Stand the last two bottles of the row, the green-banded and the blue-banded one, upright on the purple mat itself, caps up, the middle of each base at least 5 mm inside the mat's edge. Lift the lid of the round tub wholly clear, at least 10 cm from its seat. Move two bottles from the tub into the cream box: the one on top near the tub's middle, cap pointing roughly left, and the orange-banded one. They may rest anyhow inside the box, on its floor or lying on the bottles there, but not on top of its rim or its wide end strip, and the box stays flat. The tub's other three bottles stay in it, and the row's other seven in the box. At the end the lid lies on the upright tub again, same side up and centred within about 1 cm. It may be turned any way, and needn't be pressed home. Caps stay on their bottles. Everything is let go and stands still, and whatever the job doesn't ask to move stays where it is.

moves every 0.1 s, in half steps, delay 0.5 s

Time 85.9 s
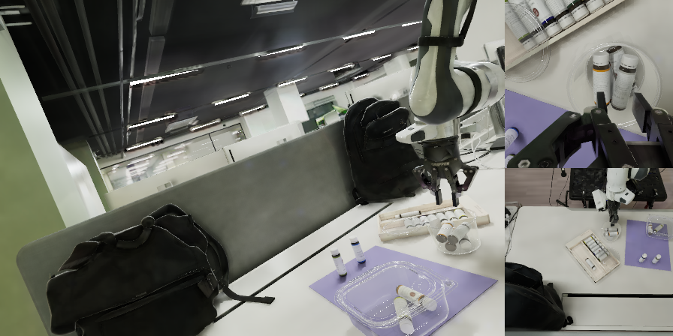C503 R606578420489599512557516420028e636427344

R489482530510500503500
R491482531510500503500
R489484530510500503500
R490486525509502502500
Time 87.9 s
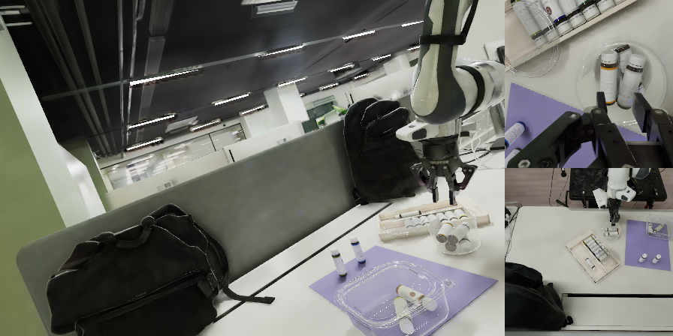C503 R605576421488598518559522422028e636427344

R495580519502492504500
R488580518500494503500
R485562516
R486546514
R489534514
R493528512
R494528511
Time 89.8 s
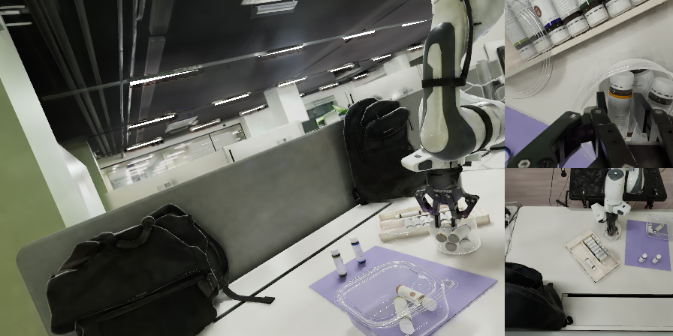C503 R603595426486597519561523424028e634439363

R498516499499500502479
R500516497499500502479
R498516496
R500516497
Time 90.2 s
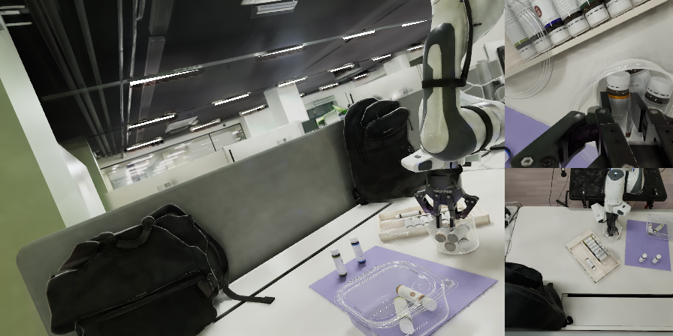C503 R603595426486597519561524424022e634439363

R500516497
R498516496
R498516496
R498516496
R498516496
R498516496
R498516496
R498516496
R498516496
R498516496
R498516496
R498516496
R498516496
R498516496
R498516496
R501494493
R503472490
R507448485
R512426482
R521388471
R531358461
R546356468496508492490
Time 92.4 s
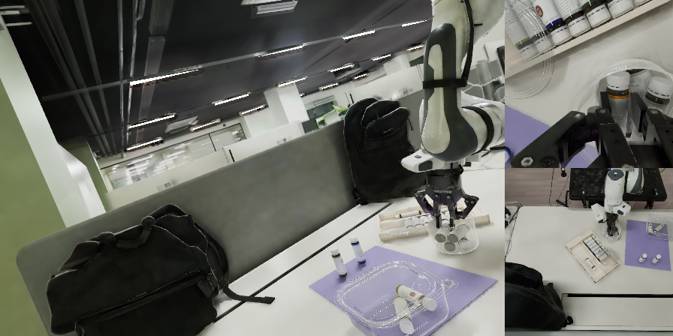C503 R603595426485597519561524425022e634439363

R563370476493516489490e465420339
R569418497490528487490
R564460516487536487490
R555492534485544490490
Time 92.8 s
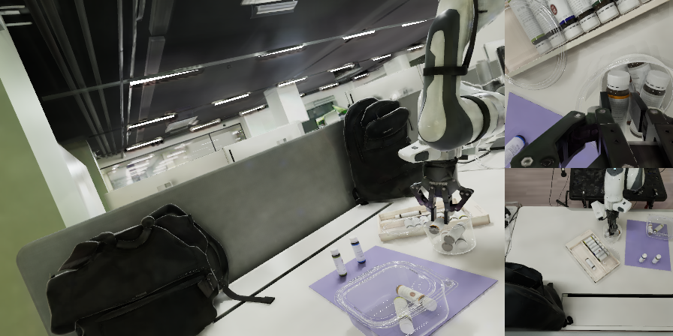C503 R601587427481596520559527424022e638435358

R544506551484548495490
R538512561484550498490
R533514567483550499490
R531516571483552499490
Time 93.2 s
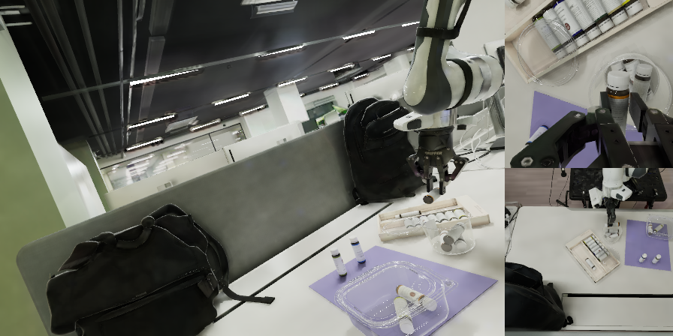C503 R607570428485597520551525417022e640426342

R531516573484552498490
R530514575484552498490
R530514575484550498490
R531514573484550498490
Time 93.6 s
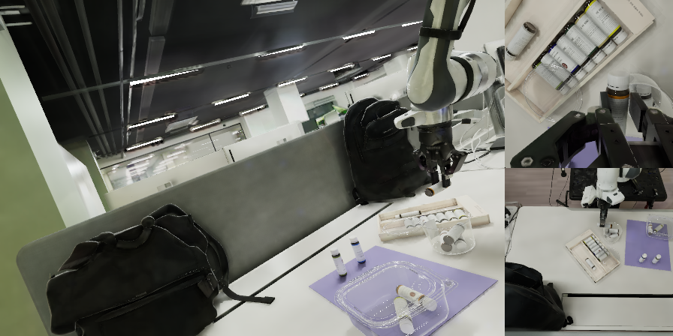C503 R615570435492598516529518406022e640427345

R531514573484550498490
R533516575484550498490
R531520576484550498490
R526542567487540497490
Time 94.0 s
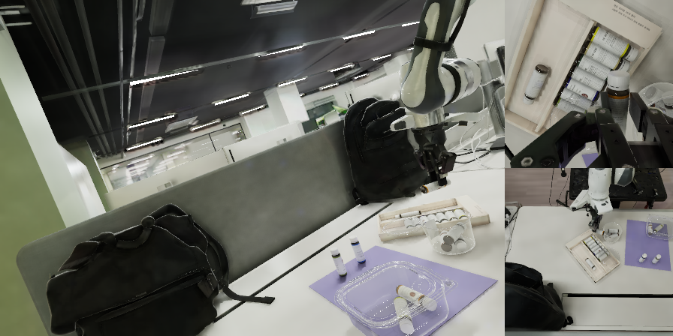C503 R620572446496599511502512401022e642432353

R519564559488530498490
R515580548490520500490
R513584538493512499490
R509578530494506498490
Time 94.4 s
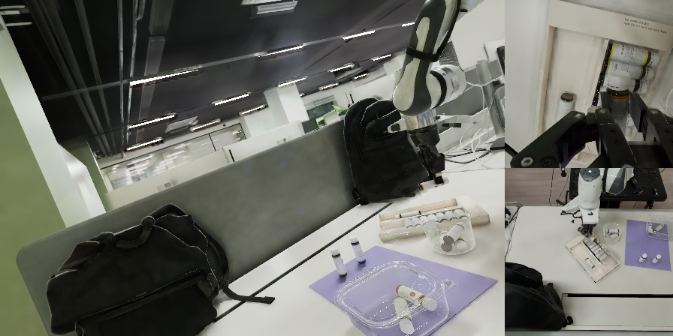C503 R625574456499600506475505403022e643438361

R507564526
R501548524
R500536523
R499526520
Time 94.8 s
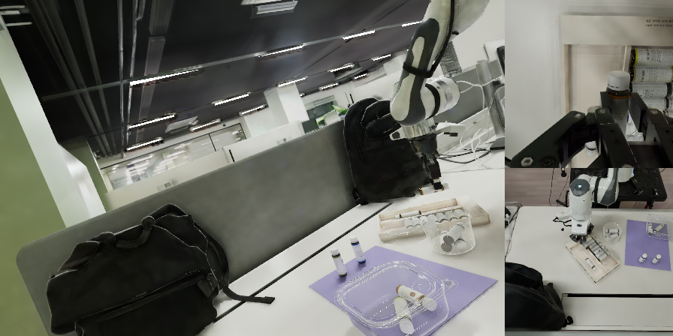C503 R629583464499600502460501408022e644446370

R500516516
R500512513
R500512510
R498514509
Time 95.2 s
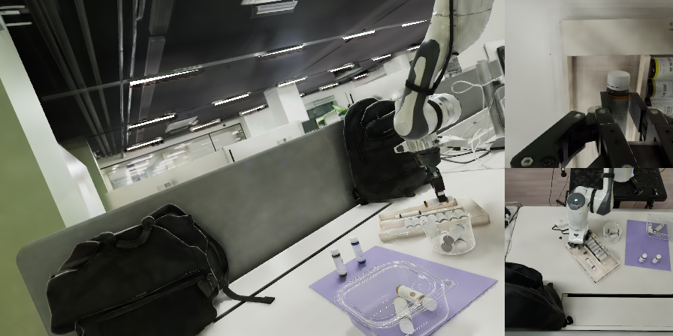C503 R630594467500600499458499409022e645454377

R498516509
R497516507
R497510507
R497504507
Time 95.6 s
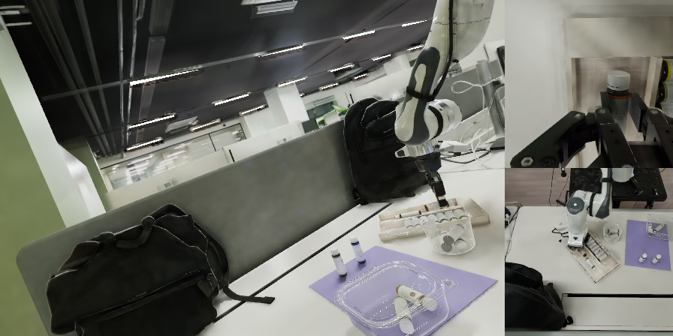C503 R631597468500600499458499409022e645457379

R499498507503500500514
R499496507503500500511
R499498504503500500511
R499498502500500500505
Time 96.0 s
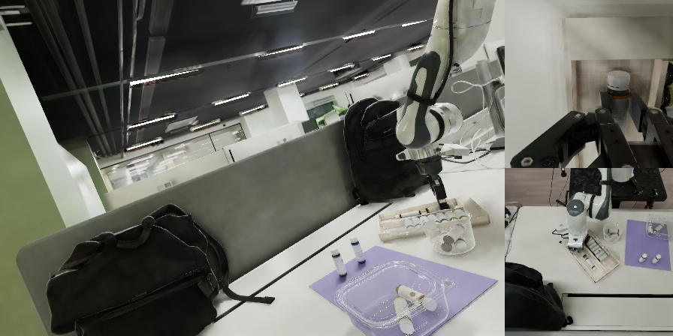C503 R631600468500600499458499409022e645459380

hold
hold
hold
hold
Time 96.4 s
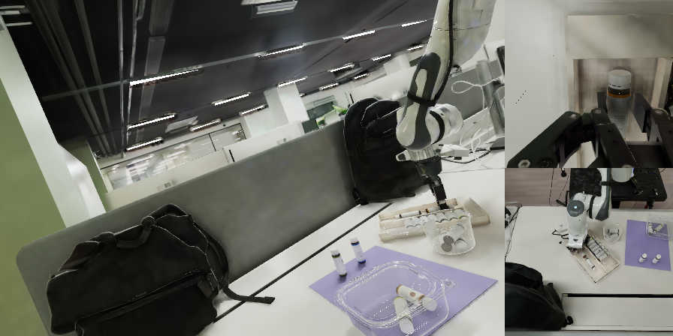C503 R631600469500600500458500409031e645460380

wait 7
R501456498
R501412498
R495370493500500500500
R484342485503502500500
R459364465507506498494
R439400441510510497494
R426436426509512495500
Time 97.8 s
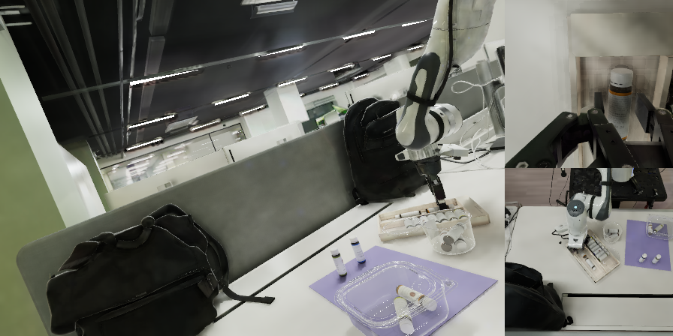C503 R631599470500600500458500409033e644458380

R419464422512512494500
R419476428517512491500
R426482433520512491500
R427486434524512489500
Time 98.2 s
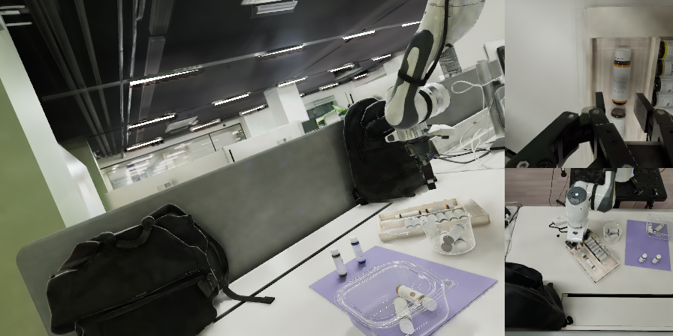C503 R628581472503600503457504410029e642450373

R429486435526512487500
R429488435526512487500
R427496437530510485500
R428504440537508483500
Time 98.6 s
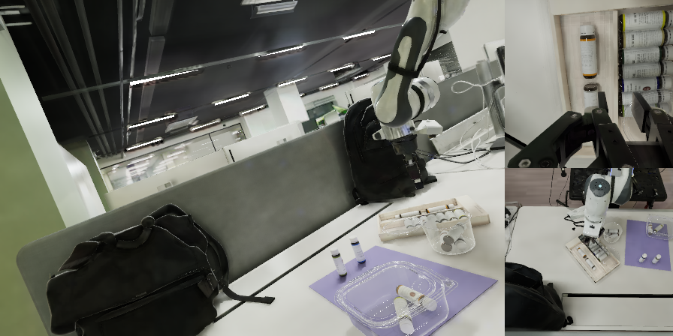C503 R615576464506599508451510413027e635442367

R443504449531506487500
R446516452531502487500
R450522457534500483500
R448534459539500480500e404518469
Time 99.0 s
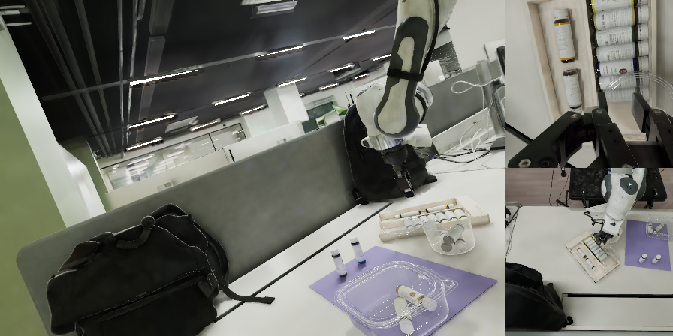C503 R603576457516597518447524419027e626439362

R442546457539500477500e392532472
R441552458540500473500
R446550465537500473500
R459538480529500480500
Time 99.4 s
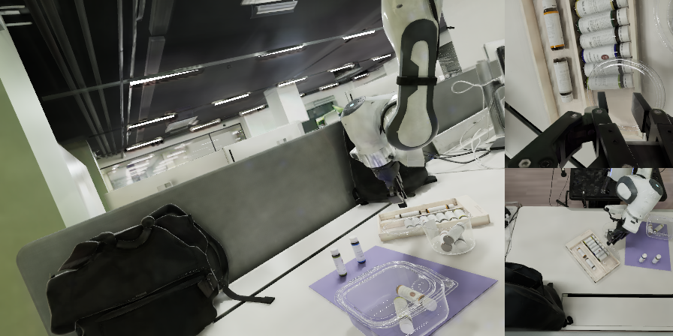C503 R593578451527590534449544426027e614438357

R475538496522498485500
R492538504517498488500
R501538506513500490500
R502536504509500492500
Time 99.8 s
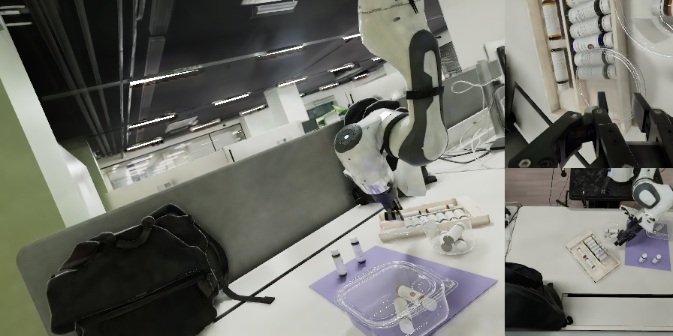C503 R584584444538577552456564437027e600442353

R499532502508498493500
R498528499505498494500
R498526496505498494500
R498526496505498494500
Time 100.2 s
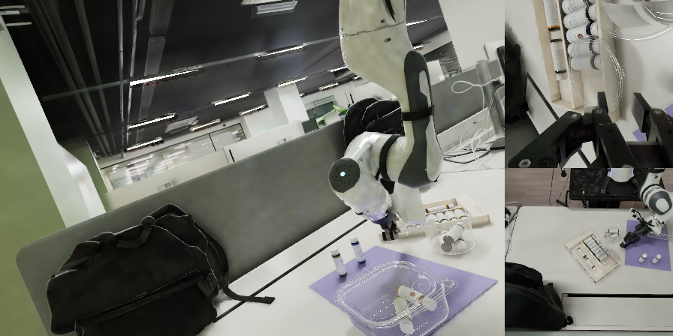C503 R579589442544566561461575446027e590448351

R497526495505498494500
R499522494504498495500
R499516494
R502510494
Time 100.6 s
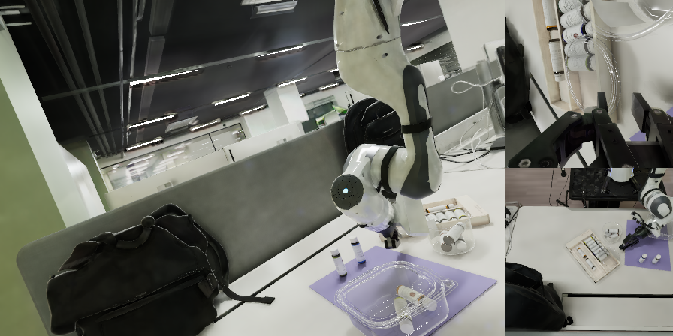C503 R579593442546562564463578450027e586452352

R504506495
R504506495
R505506494
R505506494
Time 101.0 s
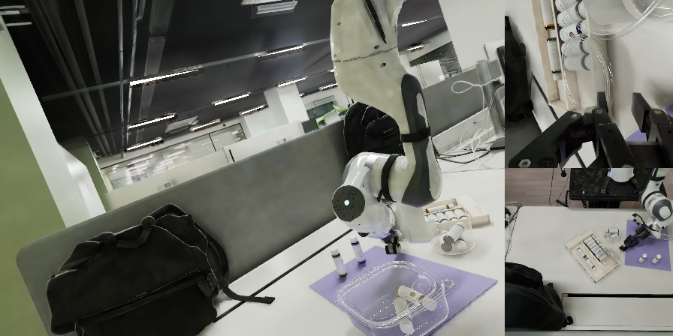C503 R578595442547559566465581452027e583455352

R505506494
R504504495
R502502494
R501500496
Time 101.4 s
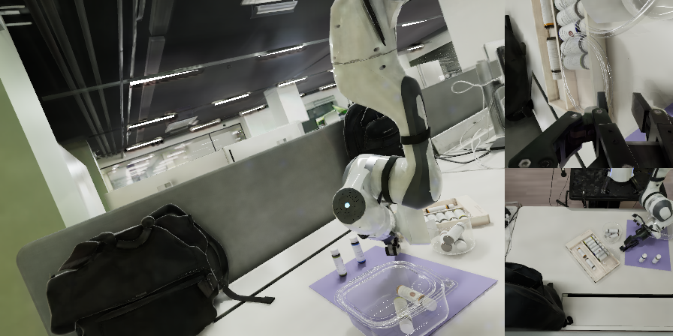C503 R578596442547559566465581453027e582456352

R501498496
R501498496
R501498496
hold
